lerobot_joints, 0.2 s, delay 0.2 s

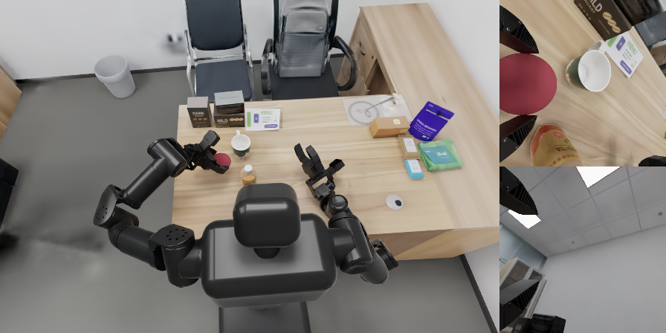R joints 8 -32 12 -106 -110 10 48, 454 -190 225, 63 41 66, 62 25 -74, 94. L joints -53 57 -47 -119 60 68 -16, 472 136 94, 32 -52 -79, -85 -53 1, 91. Camera -164 41 1175, 48 -2 -87, -7 -100 -2
{"right_j1.pos": 7.7, "right_j2.pos": -31.6, "right_j3.pos": 11.7, "right_j4.pos": -105.9, "right_j5.pos": -110.3, "right_j6.pos": 10.3, "right_j7.pos": 48.3, "right_grip.pos": 100, "left_j1.pos": -52.8, "left_j2.pos": 56.6, "left_j3.pos": -46.8, "left_j4.pos": -118.8, "left_j5.pos": 60.0, "left_j6.pos": 68.0, "left_j7.pos": -16.2, "left_grip.pos": 96}

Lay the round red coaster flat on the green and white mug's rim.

{"right_j1.pos": 7.7, "right_j2.pos": -31.6, "right_j3.pos": 11.7, "right_j4.pos": -105.9, "right_j5.pos": -110.3, "right_j6.pos": 10.3, "right_j7.pos": 48.3, "right_grip.pos": 100, "left_j1.pos": -54.6, "left_j2.pos": 56.5, "left_j3.pos": -45.1, "left_j4.pos": -119.6, "left_j5.pos": 62.1, "left_j6.pos": 70.2, "left_j7.pos": -16.0, "left_grip.pos": 83}
